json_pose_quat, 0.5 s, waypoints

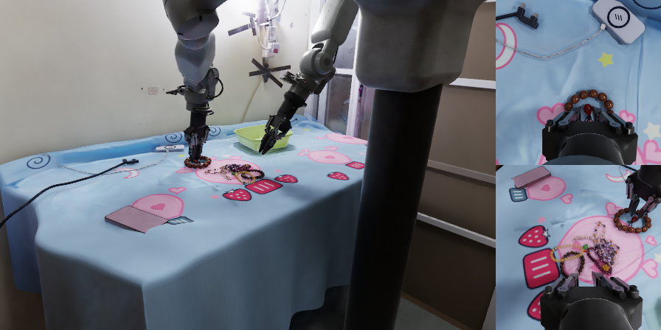R 382 38 70, 18 53 -83, 94 -34 -1, 26. L 584 159 15, 17 4 -99, 26 -97 0, 22. Camera -330 730 391, 70 -62 -35, -66 -75 0
{"right": {"position": [0.382, 0.038, 0.070], "rotation": [0.172, -0.784, -0.548, -0.237], "gripper": 0.026}, "left": {"position": [0.584, 0.159, 0.015], "rotation": [0.010, -0.988, -0.131, -0.086], "gripper": 0.022}}

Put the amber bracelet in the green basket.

{"right": {"position": [0.324, 0.092, 0.050], "rotation": [0.203, -0.739, -0.590, -0.254], "gripper": 0.025}, "left": {"position": [0.584, 0.160, 0.066], "rotation": [0.012, -0.987, -0.132, -0.088], "gripper": 0.021}}
